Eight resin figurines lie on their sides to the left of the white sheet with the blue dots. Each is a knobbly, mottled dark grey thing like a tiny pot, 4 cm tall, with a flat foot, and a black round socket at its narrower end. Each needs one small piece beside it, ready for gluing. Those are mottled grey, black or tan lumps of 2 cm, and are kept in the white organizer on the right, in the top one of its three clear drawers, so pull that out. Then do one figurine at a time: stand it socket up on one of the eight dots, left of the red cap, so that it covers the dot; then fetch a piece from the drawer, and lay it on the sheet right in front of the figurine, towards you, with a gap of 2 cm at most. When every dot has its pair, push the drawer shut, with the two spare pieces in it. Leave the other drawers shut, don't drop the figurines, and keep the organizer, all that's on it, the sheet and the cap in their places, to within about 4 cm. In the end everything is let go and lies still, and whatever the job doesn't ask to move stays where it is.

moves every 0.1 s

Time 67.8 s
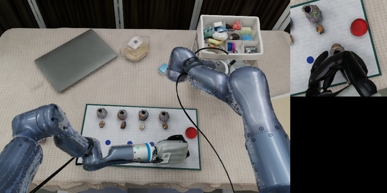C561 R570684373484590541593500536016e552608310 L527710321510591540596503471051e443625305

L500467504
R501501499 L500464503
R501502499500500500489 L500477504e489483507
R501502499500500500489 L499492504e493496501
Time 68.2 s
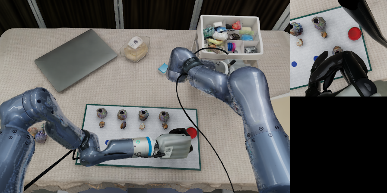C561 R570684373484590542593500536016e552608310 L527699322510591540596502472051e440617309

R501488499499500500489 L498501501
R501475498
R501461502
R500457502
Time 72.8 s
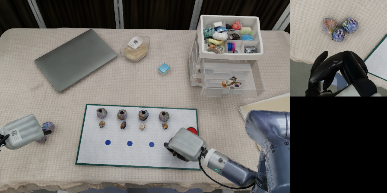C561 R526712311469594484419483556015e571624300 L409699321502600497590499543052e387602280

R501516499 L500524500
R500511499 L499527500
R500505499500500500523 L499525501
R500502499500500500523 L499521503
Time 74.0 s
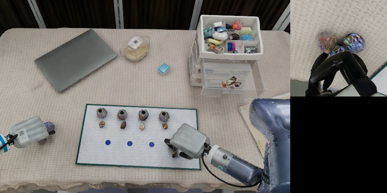C561 R526701310469594484419483556027e571616304 L406714327502600496590499544043e391621277

L499500501500500500484
L499501501500500500493
L500501500500500500470
L500501499500500501471
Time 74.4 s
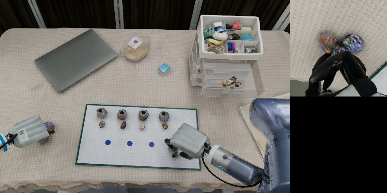C561 R526701311469594484419483556027e571616304 L406714328502600497590499543034e391620278

L499490499500500500471
L499479500
L498468503
L498465503
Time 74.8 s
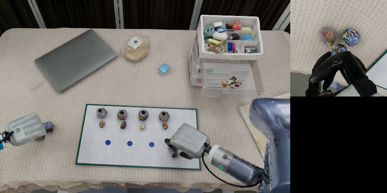C561 R526701311469594484419483556027e571616304 L407705327503600496590499543034e389612280

L497478503
L497492502
hold
hold
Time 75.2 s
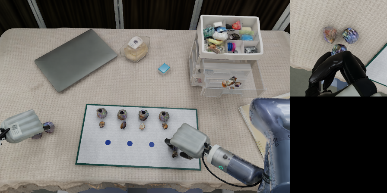C561 R526701311469594484419483556027e571615305 L406702327503600496590499543034e388606281

L499499502
L499499502
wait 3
R502488507503499498500 L509492500
R505477513505499496500 L518483499
R510468527512500491505 L538485499500499500490
R513465536518500485505 L552491499
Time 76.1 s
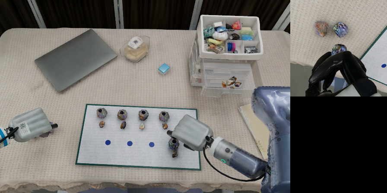C561 R529691318480598496416485552028e569607308 L417697326501600497590500544034e389598285

R515462543518507484505 L565496498499498499490
R516461545516513485505 L565499499
R515463543511522488505 L568500497
R513467540506529490500 L569501496498498498490
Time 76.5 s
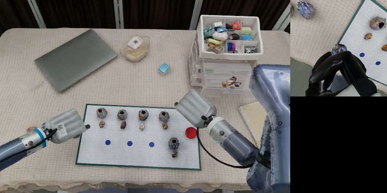C561 R536677336504598517428491569031e564594310 L444696326501600498589500545034e394597290

R511473534501533494500 L570501496498497498490
R510476529499535497500e482474500 L571501496498497498490
R510481526498536499500e485478499 L571501495498498498490
R509484524498536501500 L571501495498498498490
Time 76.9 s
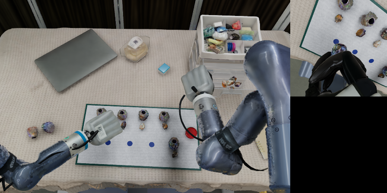C561 R541668347517598512464495593031e557585311 L469696325501600498588500547034e401606296

R510487523498536503500 L571502495498498498490
R510489522498536505500 L571502494498498498490e549537516
R511492521498536505500 L563511494498498498490
R511495521499536506500 L556521495498498498490
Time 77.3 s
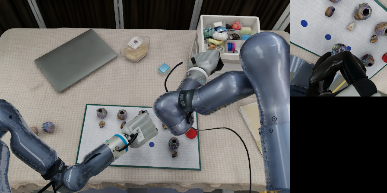C561 R548663358516599499522497598031e550581310 L498700323502600497587500549034e421622302

R512500519500533506500 L535529497
R513502518500530505500 L521531496
R512510516500520504500 L508527498
R510517515500511503500 L504520496
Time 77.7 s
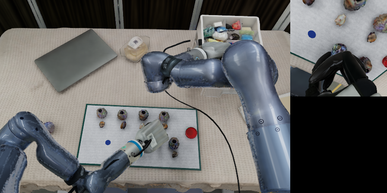C561 R553664366509599495554499584031e544587311 L506711323502600496587500550034e430631300

R506514507499505501500 L502510499500501499530
R502506501 L501504499500500500530
R500502499 L501500499500500500522
L501500499500500500506
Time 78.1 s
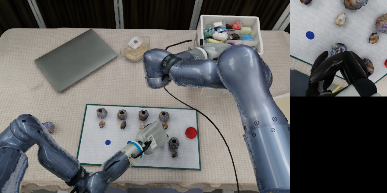C561 R554666367509599495556500583031e544590311 L506712322502600496587500549051e430632299

hold
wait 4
L500493500502501497500
L500486500504502494500
L498489500506506487500
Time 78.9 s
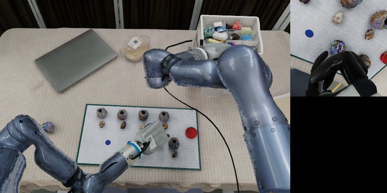C561 R554667367509599494556500583031e544590311 L507709322511599500588491547052e428632299

L498493501507510481500
L495497500494514485500
L497496499481516490500
L495495506477514496500
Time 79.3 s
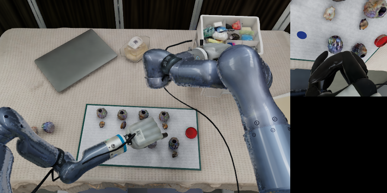C561 R554667367509599494556500583032e544590311 L507707321532592478591477536052e422624302

L496497503475514501500
L497498503476512503500
L497499504477510504500
L497500502481508505500
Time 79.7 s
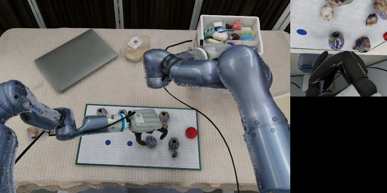C561 R554667367509599494556500583032e544590311 L507706322526576440595491530052e430611309

L497500502485507504500
L498501500487505503500
L499503498490505503500
L500502497495503501500
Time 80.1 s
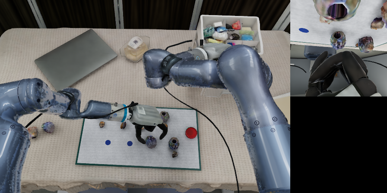C561 R554667367509599494556500583032e544590311 L506706322520564426597499525052e438610311

L499501498
L499501499
hold
hold
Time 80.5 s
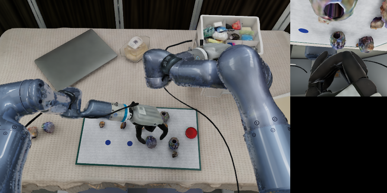C561 R554667367509599494556500583032e544590311 L506706322519564426597499524052e439611311

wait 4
L498507501
L497514502
L497517501
L500516499
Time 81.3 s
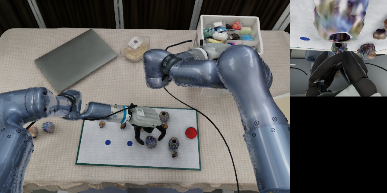C561 R554667367509599494556500583032e544590311 L505711323519564426597500525052e440616309

L500512499
L500509499
L500504500500500500481
L500501500500500500481
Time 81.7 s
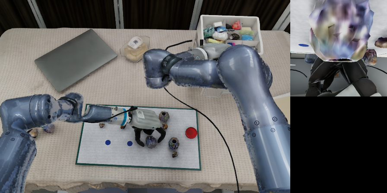C561 R554667367509599494556500583032e544590311 L505714323519564426597500525044e440620308

L500500501500500500482
L500500501500500500492
L500501500500500500471
L500501500500500500472
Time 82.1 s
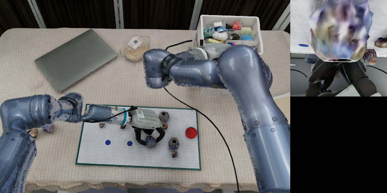C561 R554667367509599494556500583032e544590311 L505714323519564425597500525033e440619308

L500486500500500500472
L500471500
L502470506513506502490
L501480507525512504490
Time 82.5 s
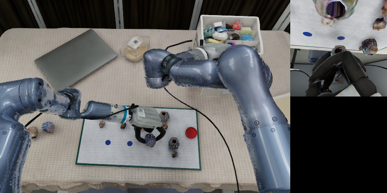C561 R554667367509599494556500583032e544590311 L505706322512574433599500517033e438608311

L502486502528514503490
L502490504530514501490
L502491503531513499490
L501492502531512498490e472503495
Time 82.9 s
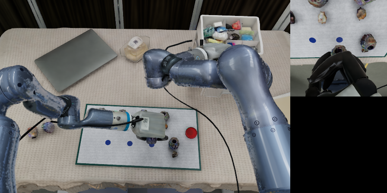C561 R554667367509599494556500583032e544590311 L506703322500597474600498492033e433603311

L500496501531511497490e469516492
L500501501532510496490
L501506499531506496490
L502508498531504495490
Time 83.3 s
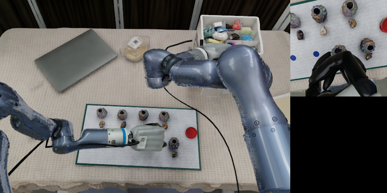C561 R554667367509599494556500583032e544590311 L506703323504597525597502477033e422614306

L501509498528499496490
L501509498527497498490
L501508498520495499490
L501507500515495500490
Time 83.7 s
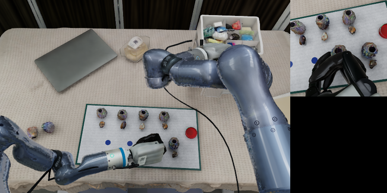C561 R554667367509599494556500583032e544590311 L506706322504581558598508481033e418630296

L501504501507496499490
hold
L499499502
hold
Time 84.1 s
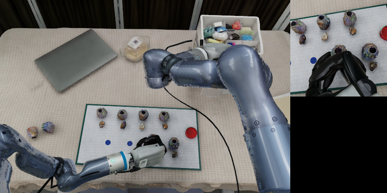C561 R554667367509599494556500583032e544590311 L507707322503579561598508484033e418634293

hold
R509500500 L500507502503500501490
R519500500 L500514503505500502490
R533503502 L501514500503501502490
R540507503 L501510499
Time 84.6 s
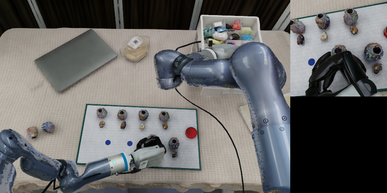C561 R563668367508599494556500583032e550590312 L506711324502577564598511484033e420637292

R531521501 L500505500500500500530
R517531500 L501501499500500500530
R504533499 L501499499500500500524
R501528499 L500499500500500500506
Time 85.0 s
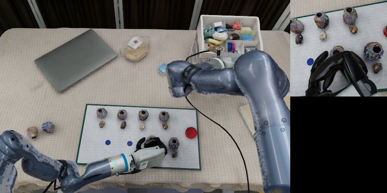C561 R569679367508599494557500582032e553596312 L507712323502577564598510484051e420637292

R500519500 L499488500
R501514500 L499477501
R501506501500499500487 L499468502
R501502500500499500487 L498465502
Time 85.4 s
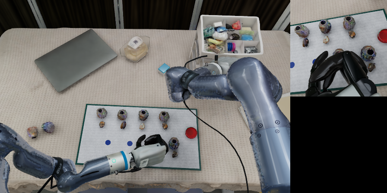C561 R569684367508599494556500583028e552600312 L507702323502577564598510484051e416632294

R501500500500500500485 L499479502
R501500501501500500492 L498495503
R501500501500500500493
hold
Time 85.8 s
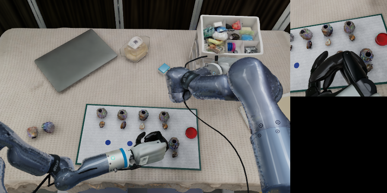C561 R569684367508599494556500583015e552600312 L507698323502577564598510484051e414629295

R500500500500500500490
R500500500501500500490
R500487500501500500490
R501474500
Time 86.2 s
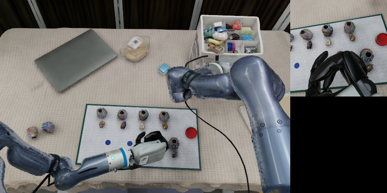C561 R569681367508599494556500583015e553597312 L507698323502577564598510484051e414629295

R500462502
R499458502
R499473502
R500490502e504498500
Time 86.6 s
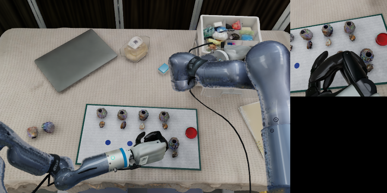C561 R569669367508600495556499583015e556588311 L507698323502577564598511484052e414629295

Re503504500
hold
hold
hold
R494491497499496499490 L489496501498498499500
